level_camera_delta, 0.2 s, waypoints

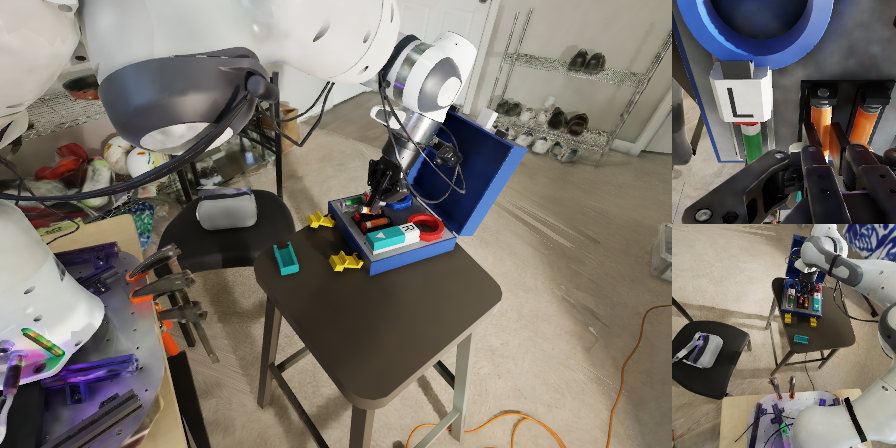R 93 435 589, -35 93 -15, 38 0 -92, 13. Camera 441, 2 64 77, 100 -3 0

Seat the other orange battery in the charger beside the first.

R500500500501500495487
